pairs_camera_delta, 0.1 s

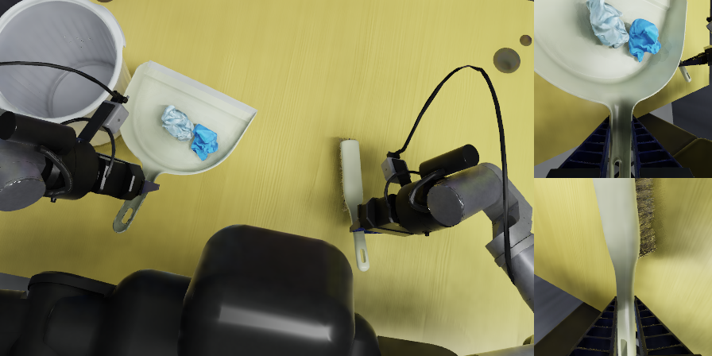R 173 97 1211, -49 20 85, 87 17 46, 22. L -192 9 1040, 51 8 86, 83 24 -51, 26. Camera 1300, 0 -19 -98

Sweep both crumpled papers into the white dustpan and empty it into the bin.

R: position x=+0 y=+0 z=+0 grip=-22 | L: position x=+22 y=-44 z=-23 rotation rx=+0.5 ry=-1.5 rz=-7.9 grip=-26
